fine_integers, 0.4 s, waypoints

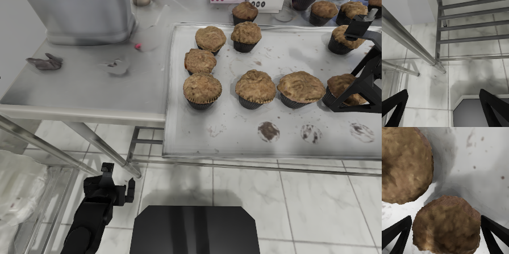R 455 -289 34, 17 20 -96, 76 -65 -1, 95. L 350 278 -300, 67 10 -73, -3 -99 -16, 99. Base. Camera 220 24 298, 50 0 -87, 1 -100 0
45550,-28937,3443,-27298,-12479,-3609,9461,34994,27812,-29951,-27998,1331,-10757,9924,0,0,0

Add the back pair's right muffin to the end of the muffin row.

45410,-29174,4535,-27425,-12496,-3333,9538,34993,27809,-29952,-28004,1338,-10757,9924,0,0,1
